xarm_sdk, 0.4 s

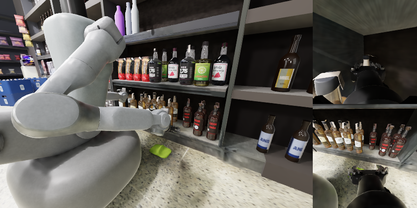R 300 -342 127, 78 20 -59, 27 -96 3, 97. L 721 450 237, 86 51 -1, 51 -86 1, 29. Camera -320 -655 517, 79 54 -29, 56 -83 0
right.set_servo_cartesian([299.8, -342.5, 127.4, 177.1, -53.6, 18.0])
right.set_gripper_position(850)
left.set_servo_cartesian([720.9, 450.3, 237.2, 125.2, -89.2, 85.3])
left.set_gripper_position(254)

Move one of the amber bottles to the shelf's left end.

left.set_servo_cartesian([722.3, 447.7, 229.2, 164.7, -89.3, 45.5])
left.set_gripper_position(0)
